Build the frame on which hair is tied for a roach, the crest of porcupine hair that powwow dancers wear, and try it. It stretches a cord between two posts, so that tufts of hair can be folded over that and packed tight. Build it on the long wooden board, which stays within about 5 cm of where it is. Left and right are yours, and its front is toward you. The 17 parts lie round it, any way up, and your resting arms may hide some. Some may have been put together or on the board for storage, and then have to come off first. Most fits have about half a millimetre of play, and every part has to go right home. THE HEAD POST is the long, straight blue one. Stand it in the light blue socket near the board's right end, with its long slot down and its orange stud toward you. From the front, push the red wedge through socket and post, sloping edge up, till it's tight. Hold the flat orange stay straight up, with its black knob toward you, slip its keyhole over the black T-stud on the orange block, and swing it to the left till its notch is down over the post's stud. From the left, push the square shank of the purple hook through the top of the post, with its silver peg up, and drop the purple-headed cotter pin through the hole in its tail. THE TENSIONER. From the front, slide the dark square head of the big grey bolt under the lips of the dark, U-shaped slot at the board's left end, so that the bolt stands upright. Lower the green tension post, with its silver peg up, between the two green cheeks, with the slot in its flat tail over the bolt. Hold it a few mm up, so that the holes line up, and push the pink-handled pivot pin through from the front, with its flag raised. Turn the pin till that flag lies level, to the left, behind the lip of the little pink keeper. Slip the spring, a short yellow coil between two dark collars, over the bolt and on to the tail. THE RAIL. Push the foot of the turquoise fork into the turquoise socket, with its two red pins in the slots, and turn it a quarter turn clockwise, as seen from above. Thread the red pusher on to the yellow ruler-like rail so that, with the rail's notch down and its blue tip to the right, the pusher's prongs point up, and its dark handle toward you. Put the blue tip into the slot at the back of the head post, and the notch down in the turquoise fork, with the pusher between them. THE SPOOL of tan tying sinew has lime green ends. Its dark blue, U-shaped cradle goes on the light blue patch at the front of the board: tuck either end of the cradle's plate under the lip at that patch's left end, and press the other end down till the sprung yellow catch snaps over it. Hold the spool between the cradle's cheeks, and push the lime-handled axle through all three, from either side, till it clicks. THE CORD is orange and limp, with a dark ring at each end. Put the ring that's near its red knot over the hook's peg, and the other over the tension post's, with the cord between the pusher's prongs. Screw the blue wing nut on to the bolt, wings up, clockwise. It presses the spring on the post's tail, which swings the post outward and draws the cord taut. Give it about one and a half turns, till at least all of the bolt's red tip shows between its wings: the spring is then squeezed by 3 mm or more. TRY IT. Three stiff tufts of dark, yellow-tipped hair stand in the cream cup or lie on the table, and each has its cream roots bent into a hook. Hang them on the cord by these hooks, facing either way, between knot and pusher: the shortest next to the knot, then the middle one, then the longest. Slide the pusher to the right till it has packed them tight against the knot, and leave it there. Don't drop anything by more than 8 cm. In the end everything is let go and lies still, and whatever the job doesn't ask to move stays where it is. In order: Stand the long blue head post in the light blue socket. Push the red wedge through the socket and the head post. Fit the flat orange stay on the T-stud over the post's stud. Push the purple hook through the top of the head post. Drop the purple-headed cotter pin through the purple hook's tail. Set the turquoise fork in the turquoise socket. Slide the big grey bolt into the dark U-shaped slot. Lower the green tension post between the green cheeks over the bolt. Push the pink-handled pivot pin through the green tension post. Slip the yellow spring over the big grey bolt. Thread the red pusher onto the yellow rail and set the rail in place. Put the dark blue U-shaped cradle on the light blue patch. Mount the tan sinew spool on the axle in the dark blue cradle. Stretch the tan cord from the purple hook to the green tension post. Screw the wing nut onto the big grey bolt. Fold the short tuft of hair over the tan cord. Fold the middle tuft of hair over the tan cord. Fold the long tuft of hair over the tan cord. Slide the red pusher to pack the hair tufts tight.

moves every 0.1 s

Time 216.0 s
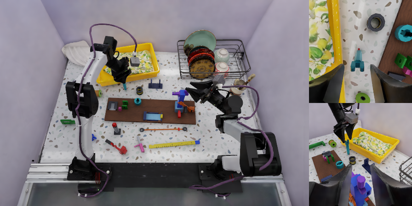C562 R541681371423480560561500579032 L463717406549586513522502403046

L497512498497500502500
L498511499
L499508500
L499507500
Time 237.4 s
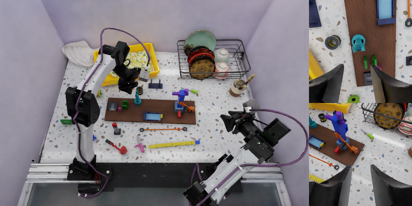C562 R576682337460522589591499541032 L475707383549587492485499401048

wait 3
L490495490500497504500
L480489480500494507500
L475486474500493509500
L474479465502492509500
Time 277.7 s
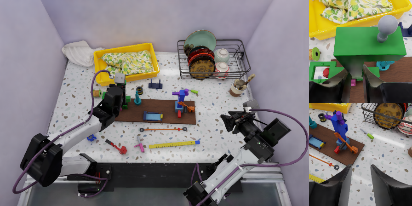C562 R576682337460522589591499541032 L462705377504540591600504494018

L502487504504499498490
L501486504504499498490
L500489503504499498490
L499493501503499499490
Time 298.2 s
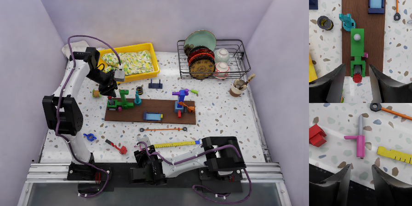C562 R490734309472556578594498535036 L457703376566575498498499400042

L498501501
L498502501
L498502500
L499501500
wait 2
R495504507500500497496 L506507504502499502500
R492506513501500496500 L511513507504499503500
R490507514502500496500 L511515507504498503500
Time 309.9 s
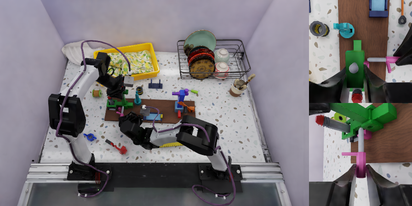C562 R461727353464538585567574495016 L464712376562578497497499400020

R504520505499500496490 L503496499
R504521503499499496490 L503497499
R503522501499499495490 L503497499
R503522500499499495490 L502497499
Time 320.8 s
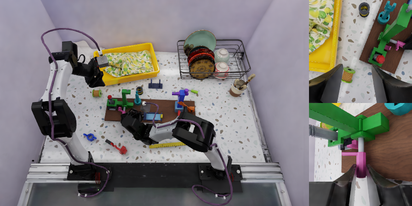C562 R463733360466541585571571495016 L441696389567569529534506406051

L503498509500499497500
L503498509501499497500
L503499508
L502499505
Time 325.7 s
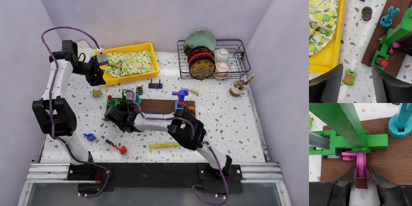C562 R463732366490555583597526495016 L442695391568567530535506407051

R515506497498501473490
R515506497499501473490
R515505497499500473490
R511504498500500479490
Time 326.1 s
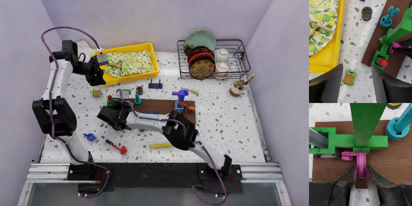C562 R462732366501557582600505495016 L442695391568567530535506407051

R509503499500500484490
R506503500500501489490
R503502501500501491490
R500501501501501492490
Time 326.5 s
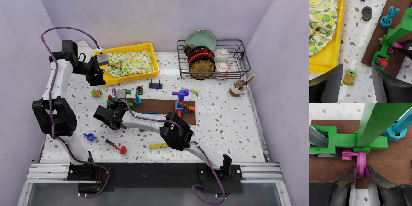C562 R462732366507558581600495495016 L442695391568567530535506407051

R499501502502500494490
R499501502503500496490
R499501502503500498490
R499501502503500498490
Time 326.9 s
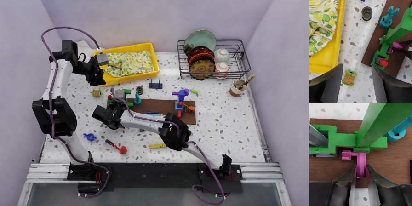C562 R462732366509558581600492495016 L442695391568567530535506407051

R499501502503500498490
R499501502503500498490
R499501502503500498490
R499501502503500498490
R499501502503500498490
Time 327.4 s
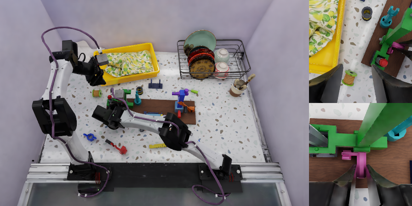C562 R462732366509558581600492495016 L442695391568567530535506407051

R499501502503500498490
R499501502503500498490
R499501502503500498490
R499501502503500498490
R499501502503500499490
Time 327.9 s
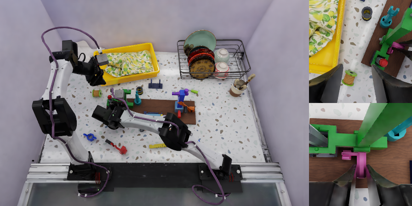C562 R462732366509558581599491495016 L442695391568567530535506407051

R499501502503500499524
R499501502504500499524
R499501502503500499522
R499500497
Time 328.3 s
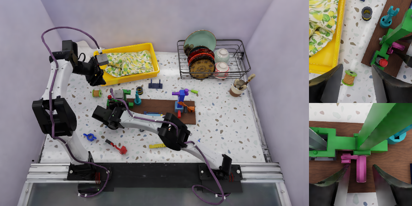C562 R462733367510556582599490495039 L442695391568567530535506407051

R499498496
R499498496
R499498496
R502494488498501500500
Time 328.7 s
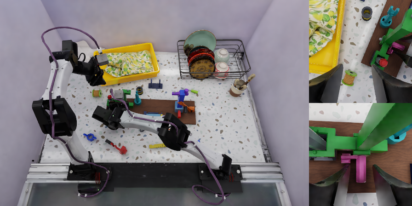C562 R463734367510556582599489495039 L442695391568567530535506407051

R506490482496502500500
R507489482495502500500
R499479473496500502500
R490467466498498504500
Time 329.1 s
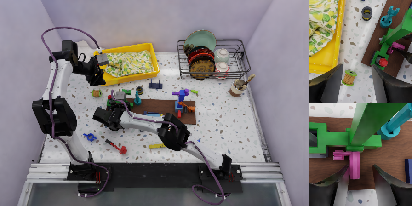C562 R465734366514557581599486492039 L442695391568567530535506407051

R488466469498498505500
R490469476499498505500
R496476486499500504500
R501481494498501503500
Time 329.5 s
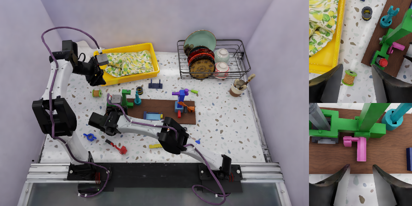C562 R462731359511557581599488495039 L442695391568567530535506407051

R501480496498501504500
R500481496499501504500
R500483496499500504500
R499484497499500504500
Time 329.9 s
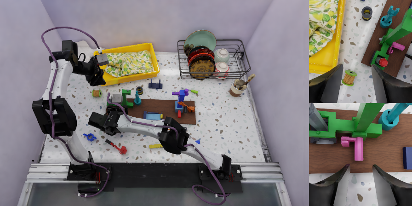C562 R463729359512557581599488494039 L442695391568567530535506407051

R497487497499499504500
R498494497
R498503497
R499510497
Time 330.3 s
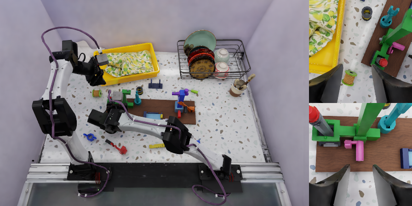C562 R462723358509557582600492494039 L442695391568567530535506407051

R499511498
R500510498
R499508499
R499506500
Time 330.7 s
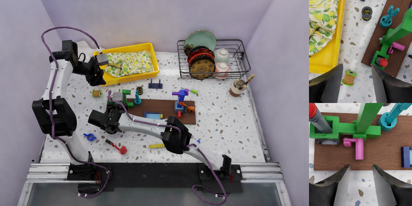C562 R462725358509558581600492494039 L442695391568567530535506407051

R499504500
R499504500
R500504500
R500503500
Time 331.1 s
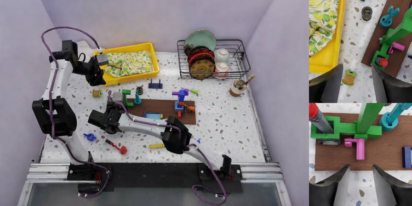C562 R462725358509558581600493494039 L442695391568567530535506407051

R500503500
R501503500
R500503500
R500503500
R501503500
R501503500
R500503500
R501503500
R500503500
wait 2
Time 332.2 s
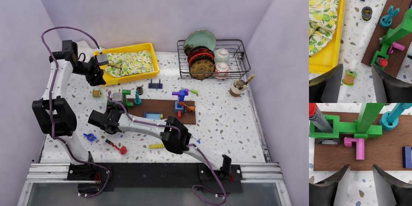C562 R462726358509558581599492495039 L442695391568567530535506407051

hold
R500498500
R500497500
R500497500
R508489499493497499500 L506503502494495501500
R517480498486493498500 L513506504488490503500
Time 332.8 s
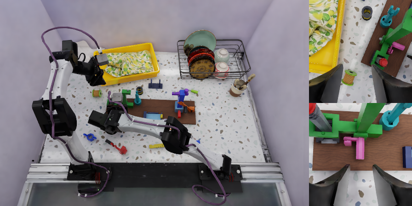C562 R462727357509560580599490496039 L442696391567568530537504407051

R526470498481491499500 L517508508485486504500
R533456500479490501500 L521508513484484505500
R531447504483492504500 L515508515487484504500
R531445504485492506500 L512508517488483505500
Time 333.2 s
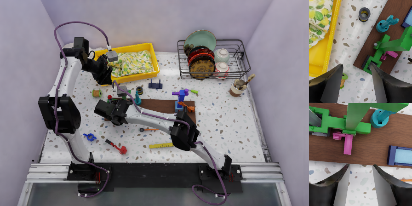C562 R469719358504572569599489505039 L449698392561575526546494411051

R532451499485490505500 L513508518490483505500
R534460496485490504500 L515506522492483505500
R535459495486489506500 L519507523493482505500
R537458497487489507500 L520508525494481505500
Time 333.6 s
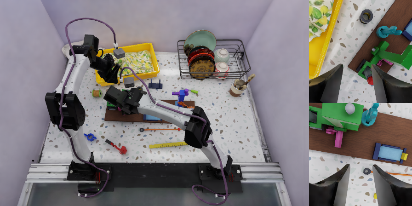C562 R478709358497580560599493515039 L454700395553581526557488419051

R537457497489489508500 L519507527495481506500
R536456497491488510500 L523507528496480506506
R537459495492487511500 L525507528497480506506
R535463495493486512500 L526508525498480506505
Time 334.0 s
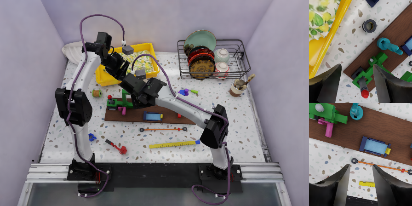C562 R490699357488585551597500524039 L462703399544585528569488428056

R534463497496486514500 L530509522499480506500
R533463498499486516500 L532510520499480507500
R531465498501486517500 L533510519500481506500
R531466499504486518500 L533513516500482507505
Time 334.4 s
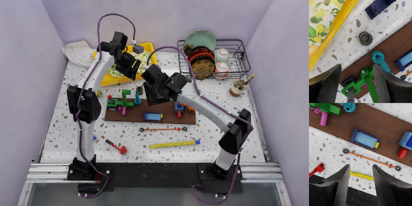C562 R504691357475585546594510533039 L474706402534589530578491438057

R531467500507486519500 L529518510499482507505
R531469500508486518500 L526519507499483508500
R532471499511487518500 L519523503498484508500
R532472499513488519500 L513525501497486509500
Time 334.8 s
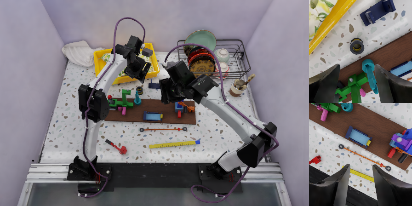C562 R517686356462579548590518540039 L483712401524592530585495447061

R532475498514488518500 L507527499496487509500
R532476497516489517500 L498529498495489509500
R531476496518489517500 L491530497495490509500
R529479494518489516500 L487529496494492508500
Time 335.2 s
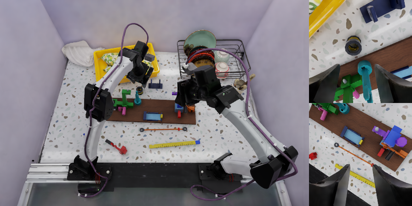C562 R529683354453570553586523546039 L484719398516595526588498453061

R530481491519490514500 L489524497496494506500
R529481489521490513500 L492520499497495505500
R528484487520490511500 L496516501498496504500
R528486484521490510500 L497511503500497503500
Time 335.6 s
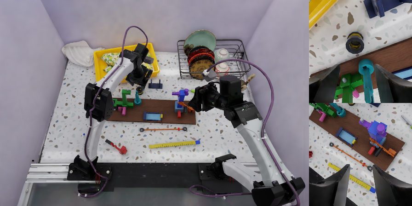C562 R543682351446558562583524550039 L482722397512597523590500456061

R527487482522490508500 L497510504500497502500
R525491480521490507500 L497510504500497502500
R525492477522491504500 L498509503500498502500
R524493475522492503500 L500509503
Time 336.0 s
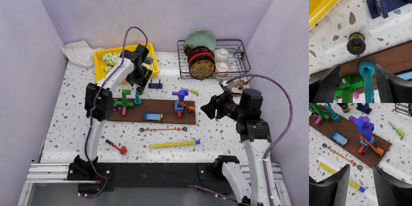C562 R557681345446542573583517553039 L481724397509597523591501458061

R520496475520492502500 L500505502
R518498476518494501500 L500501502
R514499479516495501500 L500498501
R511501482513496501500 L501497501
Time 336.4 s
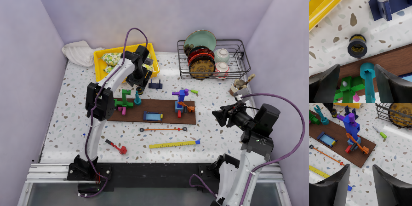C562 R567680340451532581587506550039 L481726397508597523591502458061

R502501485510495502500 L501497500
R499499488508495502500 L501497500
R498499491507496503500 L500497500
R500499493506499503500 L500497500
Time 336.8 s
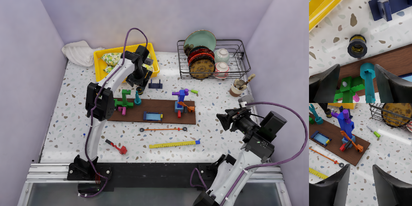C562 R573682338456528585589501546039 L481726397508597523591502458061

R501498495506500503500 L500497500
R499498496506499503500 L501497500
R499498496506499504500 L500497500
R500498497505500504500 L500497500
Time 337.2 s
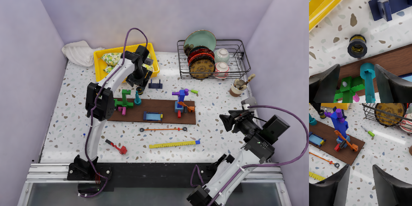C562 R576682337461526588591498541039 L481726397508597523591502458061

R500498497505500504500 L500497500
R497497498505498504500 L501497500
R494497498504497504500 L501497500
R491497498504496505500 L500497500
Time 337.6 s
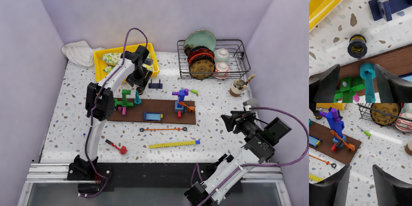C562 R577682337463526589592497539039 L481726397508597523591502458061

R491497498503496505500 L500497500
R491497498503496505500 L500497500
R491497498503496505500 L501497500
R492497499503496504500 L500497500
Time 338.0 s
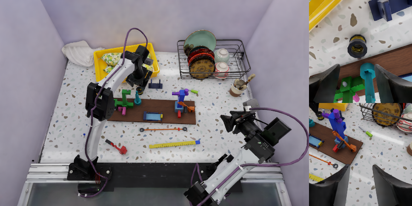C562 R576682336461524589592499540039 L481726397508597523591502458061

R494497499503497503500 L500497500
R496497500502498502500 L500497500
R498497500 L500497500
L500497500
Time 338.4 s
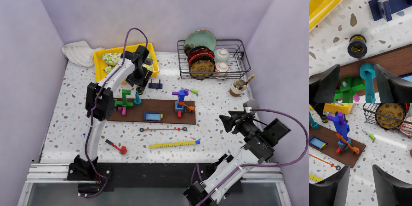C562 R575681336459521589591500542039 L481726397508597523591502458061

L500497500
L500498500
L500497500
L503505506501500498500
L504511510
L505513511502500497500
L506518511
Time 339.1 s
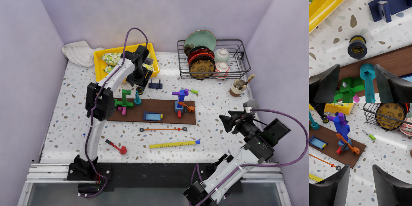C562 R575681336459521589591500542039 L481725398509597525591502458061

L505523511
L504526508
L502529504
L500531502496500500500
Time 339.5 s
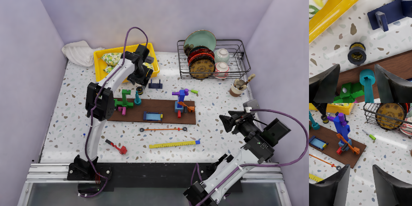C562 R575681336459521589591500542039 L483726401511595528591502458061

L499533500495500501500
L499535499494500501500
L498538498493500502500
L498537498493500502500
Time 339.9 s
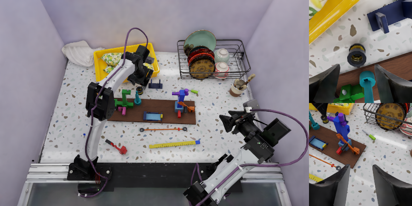C562 R575681336459521589591500542039 L483727401511595528591501458061

L498534498494500502500
L498529499495500501500
L499526499496500501500
L499526499496500501500
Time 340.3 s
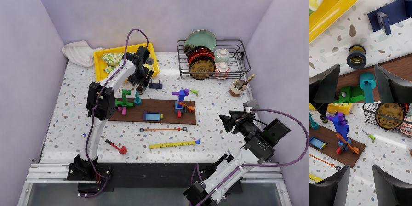C562 R575681336459521589591500542039 L483729401511596527591501458061

L498526499496500501500
L498525498495500501500
L498520497496500501500
L498510499
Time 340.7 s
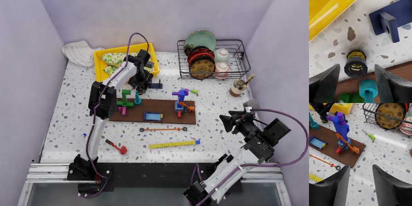C562 R575681336459521589591500542039 L482736400509597522591501458061

hold
L501494502
L501494501
L501494501
L500494501
L500495501
L501494501
L500495501
L501495501
L501495501
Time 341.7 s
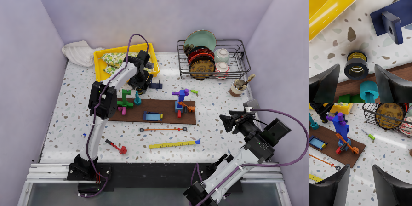C562 R575681336459521589591500542039 L482737400509597522591501458061

L501495501501500499462
L501495501501500499461
L501495501501500499472
L500495501501500500486
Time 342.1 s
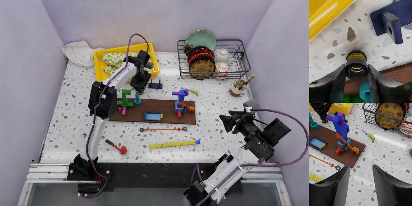C562 R575681336459521589591500542039 L482737400510597522591501458038

L500495501501500500486
L500495501501500500486
L500495501
L500496501
L500496501
L500496501
L500497501
hold
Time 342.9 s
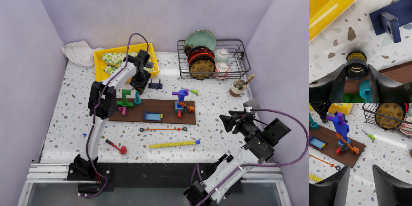C562 R575681336459521589591500542039 L482736400510597523591501458038

hold
hold
hold
hold
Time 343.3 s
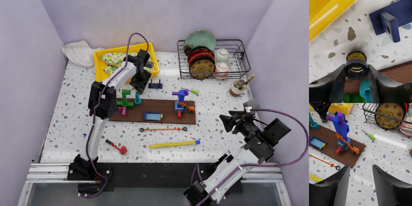C562 R575681336459521589591500542039 L483735401510597523591501458038

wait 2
L497487494497498500490
L494473488495497500490
L488454493497491497490
L482444497499486495490
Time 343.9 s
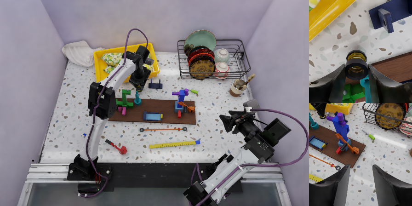C562 R575681336459521589591500542039 L481727401510597523592500460038

L469438499502482496490
L460436500506481498490
L450446491506483503490
L444455485506486508490
